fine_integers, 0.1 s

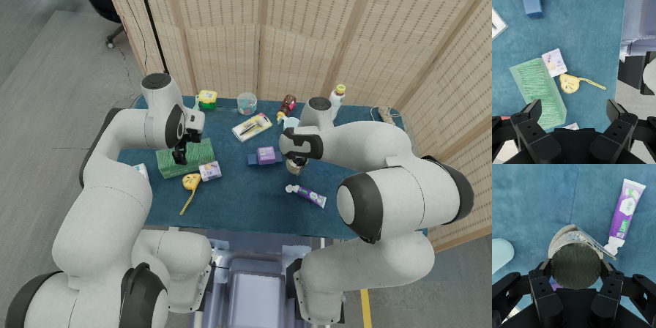R 447 -162 153, 0 0 -100, -100 3 0, 61. L 338 258 318, 1 -3 -100, -100 -2 -1, 85. Camera -113 26 1106, 47 3 -88, 8 -100 1
44688,-16176,15342,-21856,22527,30,6140,33803,25829,31838,22337,-21901,358,8492

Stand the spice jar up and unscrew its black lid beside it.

44672,-16273,15550,-21862,22522,30,2175,33802,25828,31838,22337,-21901,358,8491
